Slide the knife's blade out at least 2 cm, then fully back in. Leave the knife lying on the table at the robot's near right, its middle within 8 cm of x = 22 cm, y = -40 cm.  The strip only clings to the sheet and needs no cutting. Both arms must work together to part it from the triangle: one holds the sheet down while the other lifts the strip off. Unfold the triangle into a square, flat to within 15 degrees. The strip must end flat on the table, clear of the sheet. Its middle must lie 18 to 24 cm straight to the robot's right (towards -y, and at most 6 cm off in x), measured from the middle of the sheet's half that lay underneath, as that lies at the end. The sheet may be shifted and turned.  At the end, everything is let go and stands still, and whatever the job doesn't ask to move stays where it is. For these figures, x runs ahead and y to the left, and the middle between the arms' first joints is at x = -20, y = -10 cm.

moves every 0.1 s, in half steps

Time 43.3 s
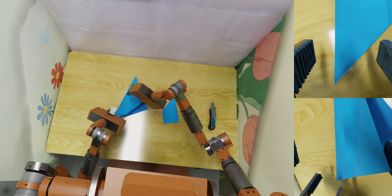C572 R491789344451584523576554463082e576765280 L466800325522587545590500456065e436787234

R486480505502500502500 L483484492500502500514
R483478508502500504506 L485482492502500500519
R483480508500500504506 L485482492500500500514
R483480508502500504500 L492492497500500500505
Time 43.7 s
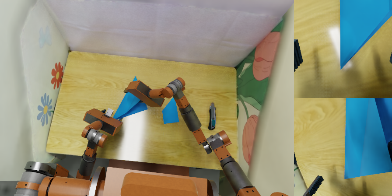C572 R488785346449583524574556464087e574763282 L463798322522587544590500456088e435787234

R481480508 L498498502
R479484508500500502500
R479484510500500504500
R479486510502500504500
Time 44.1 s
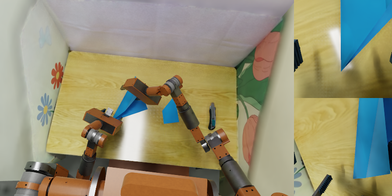C572 R483781348447581525573558464087e571761283 L463797323522587545590500456088e435787234

R477488510502500504500
R477490508
R477492510500500504500
R475494511
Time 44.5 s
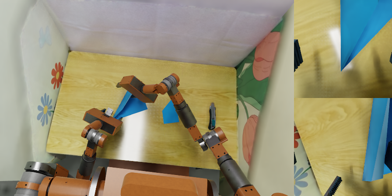C572 R478780350445579526571561465087e569759284 L463797323522587545590500456088e435787234

R475496511502500502500
R473496511502500504500
R475498511502500504500
R475500511502500504500
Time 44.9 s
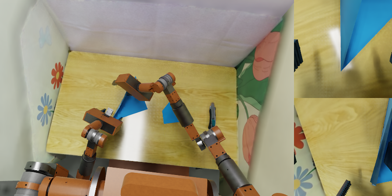C572 R473779353443577527569563466087e566757285 L463797323522587545590500456088e435787234

R475502511 Le510498497
R477506508500500504500 Le512498497
R477508508
R477512508502500504500
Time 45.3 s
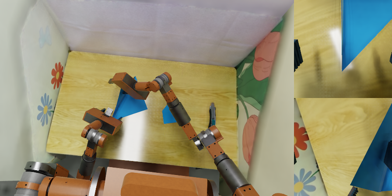C572 R468780356441575529567566466087e563756285 L462797323522587545590501456088e436787234

R477510510
R479512508500500504500
R479512508
R479514508500500502500
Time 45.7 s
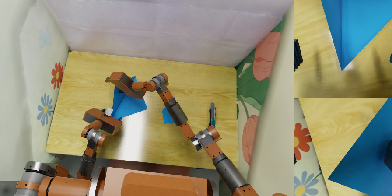C572 R463783358439574529566568467087e561755284 L463797323522587545590501456088e436787234

R479514508502500504500e499494506
R481516508e499494506
R483520508
R485520508
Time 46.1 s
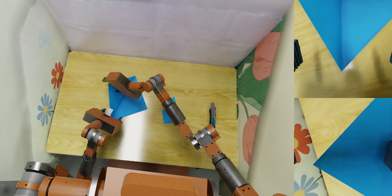C572 R459787360438572530565569467087e560754285 L463797323522587545590501456088e436787234

R483520506
R483520508
R483520506
R483516506
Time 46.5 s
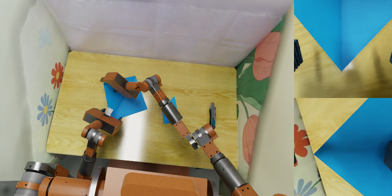C572 R455791362438572530565569467087e557752285 L463797323522587545590501456088e436787234

R483514506
R492498503
R502484498
R504482498
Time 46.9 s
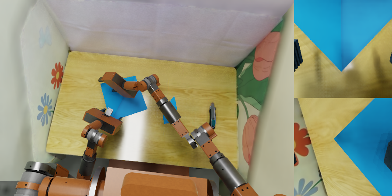C572 R454790361438572530565569468087e555750286 L463797323522587545590501456088e436787234

R502484498 Le512498497
R504486500 Le512498497
R504486500
R502488500
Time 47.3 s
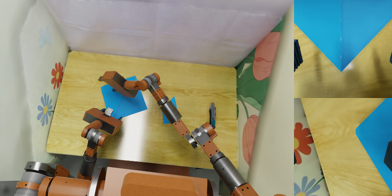C572 R454787361438572530565569468087e556750286 L463797323522587545590500456088e437787234

R502490498
R502490498
R502492500
R502492500
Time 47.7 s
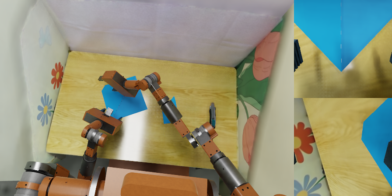C572 R455785361438572530565569468087e556750286 L463797323522587545590501456088e437787234

R502492500
R502494500
R502496500
R500496500
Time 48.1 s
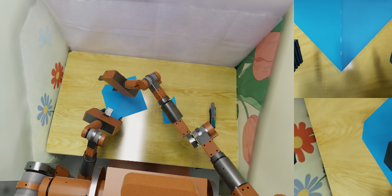C572 R455784361438572530565569468087e557750287 L463797323522587545590501456088e437787234

R500496500
R502494500e509498507
R502494498e509500507
R502496500
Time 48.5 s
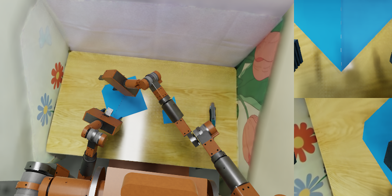C572 R455782361438572530565569468087e558750287 L463797323522587545590501456088e437787234

R500496500
R500496500
R502496500
R502496500 Le512498497
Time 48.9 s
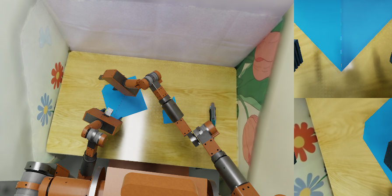C572 R456782361438572530565569468087e558749288 L463797323522587545590501456088e437786234

R500494500 Le512498497
R500494500
hold
hold
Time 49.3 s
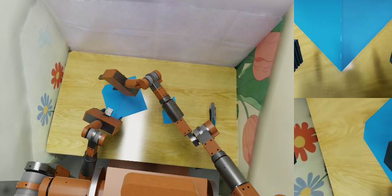C572 R456781361438572530565569468087e558749288 L463797323522587545590500456088e439786233

hold
hold
hold
hold
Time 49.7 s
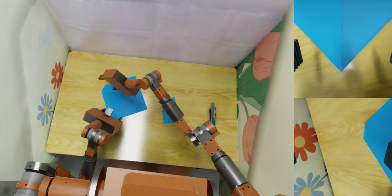C572 R456781361438572530565569468087e558749288 L463797323522587545590500456088e439786233

hold
hold
hold
hold
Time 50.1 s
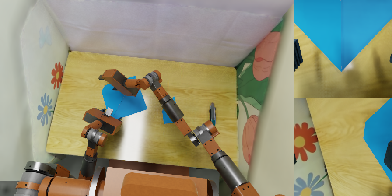C572 R456781361438572530565569468087e558749288 L463797323522587545590500456088e439786233

hold
hold
hold
hold
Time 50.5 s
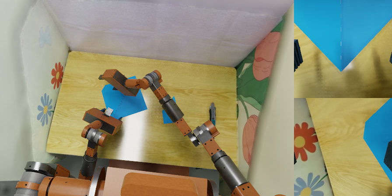C572 R456781361438572530565569468087e558749288 L463797323522587545590500456088e439786233

done
